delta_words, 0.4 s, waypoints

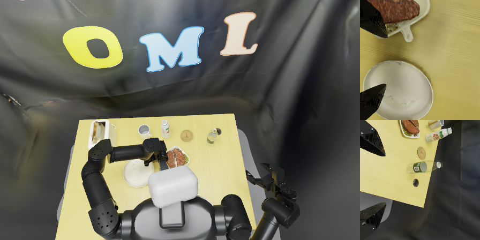R 396 1141 318, -35 56 75, 91 1 42, 92. L -181 1316 380, -26 96 -8, -91 -27 -30, 92. Camera 1389, -1 88 47, 100 1 0

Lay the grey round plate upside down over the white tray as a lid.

L left 3 down 12 near 2 tipaway 0 close 40
